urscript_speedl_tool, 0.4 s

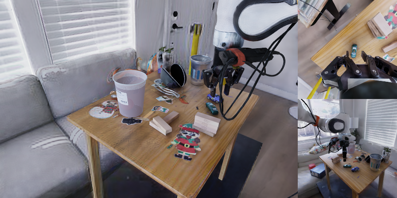R 253 348 614, 5 100 0, -98 5 -21, 49. Camera 434, 1 52 85, 100 -1 0

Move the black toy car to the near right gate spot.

speedl(in_tool([-0.022, 0.021, 0.031, -0.05, -0.03, 0.12]), a=5)
rq_move(111)
